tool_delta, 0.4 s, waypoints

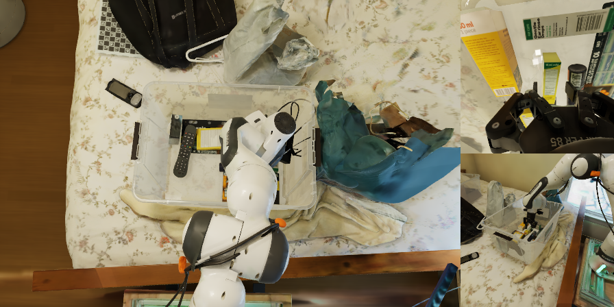R 66 1385 348, -26 97 1, -17 -3 -99, 56. Camera 1423, 0 97 24, 100 0 0

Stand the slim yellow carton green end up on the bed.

R505491515504499500499
